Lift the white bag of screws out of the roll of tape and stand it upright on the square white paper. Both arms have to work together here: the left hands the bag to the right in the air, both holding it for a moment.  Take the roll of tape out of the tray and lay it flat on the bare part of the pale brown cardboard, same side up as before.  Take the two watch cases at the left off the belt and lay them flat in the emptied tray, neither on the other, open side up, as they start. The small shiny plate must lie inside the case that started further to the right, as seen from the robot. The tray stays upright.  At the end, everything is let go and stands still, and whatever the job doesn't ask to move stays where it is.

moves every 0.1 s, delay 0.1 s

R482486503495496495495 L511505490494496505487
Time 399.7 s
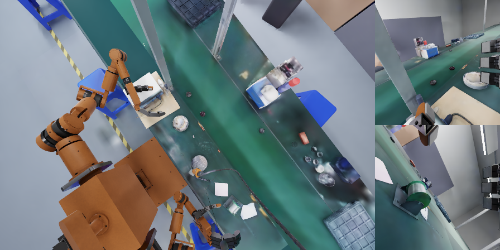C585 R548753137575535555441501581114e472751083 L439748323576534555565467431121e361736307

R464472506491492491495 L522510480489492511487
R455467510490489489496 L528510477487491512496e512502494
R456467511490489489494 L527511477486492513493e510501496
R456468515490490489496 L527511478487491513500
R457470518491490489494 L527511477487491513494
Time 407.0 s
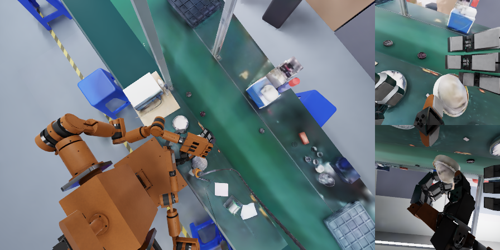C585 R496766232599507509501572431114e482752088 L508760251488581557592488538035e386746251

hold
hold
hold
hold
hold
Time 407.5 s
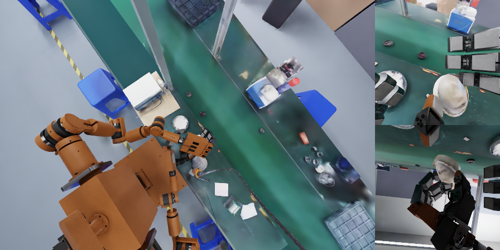C585 R496766232599507509501572431114e480752087 L508760251488581557592487538035e385746251

hold
R485500489
R470500479
R463501475
R463501475 Le500500512
R463501475 L492502521495506500500e494502543
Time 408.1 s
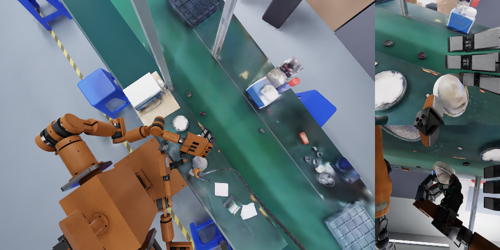C585 R483767223599507509501572431114e469751080 L508760250488582557592488538035e384746257

R464501474 L484504544490512500500
R479501485e474491485 L477508554487513500500
R493501495e487496496 L473508550486513500500
R499503499 L467511544486514500500
L462514540486514500500
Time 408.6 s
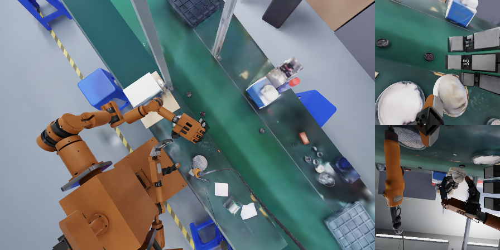C585 R474766216599507509501572431114e459748072 L494765276502592538599492514035e377745281

L457517535487513501500
L455519532487512501500
L467522522491509500500
L480526514495505501500
L491515506498502501500
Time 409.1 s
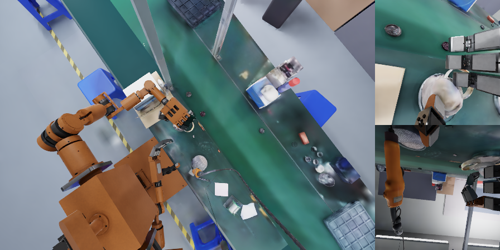C585 R474766216599507509501572431114e459748072 L479775287509597523600491500035e373743291

L496505501
hold
hold
hold
L499493501
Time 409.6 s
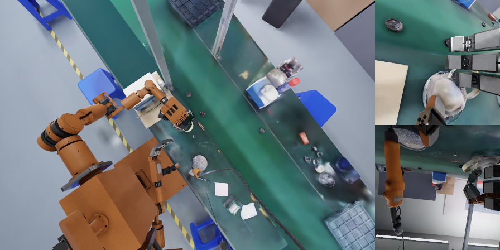C585 R474766216599507509501572431114e459748072 L478777288508597523600492500035e373742292

L500485501
L500482501
L500482501
L500475501
L500467501
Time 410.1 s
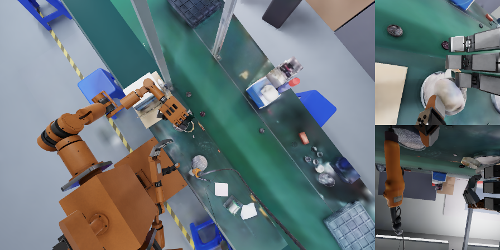C585 R474766216599507509501572431114e459748072 L477768287507597522600493499035e373742293

L501479501
L501494500
hold
hold
hold
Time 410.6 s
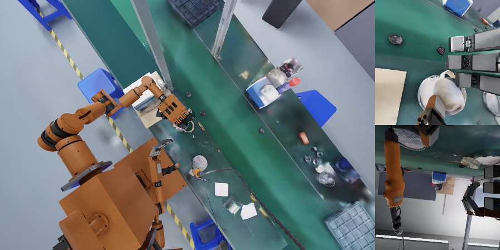C585 R474766216599507509501572431114e459748072 L479762287505597524600494501035e375741293

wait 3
L518499489506495504500
L536497478512489507500
L543495472515487507500
L542495471516488507500
L536495468516488507500
L531493466516487507500
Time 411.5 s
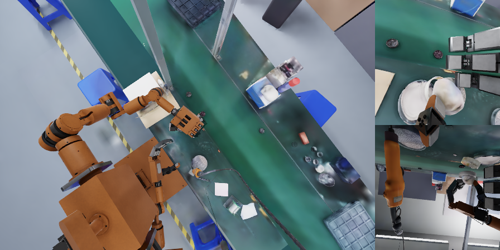C585 R474766216599507509501572431114e460748074 L496761273485589544598506521035e385740287

R513500510 L526494463516487507500
R527500519 L524493462517488507500
R536499525 L522493460517488507500
R538499526 L521493459516488507500e542484443
R538499526e529507526 L513495476510494504500e524489467
